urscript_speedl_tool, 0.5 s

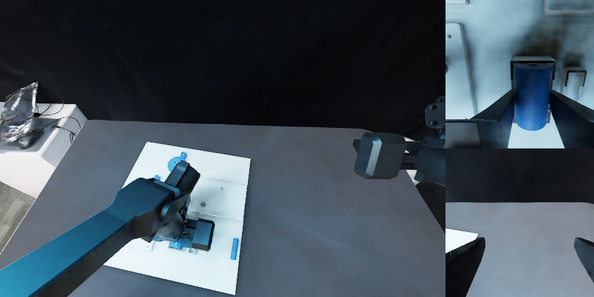R 288 256 198, -1 62 79, 100 3 0, 86. L -104 521 103, 1 100 0, 98 0 -18, 28. Camera 557, 2 81 59, 100 -2 0

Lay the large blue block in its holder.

speedl(in_tool([0.000, 0.000, 0.000, 0.00, 0.00, 0.00]), a=5) # right
rq_move(0) # right
speedl(in_tool([0.002, 0.000, -0.005, -0.01, 0.00, 0.00]), a=5) # left
rq_move(127) # left
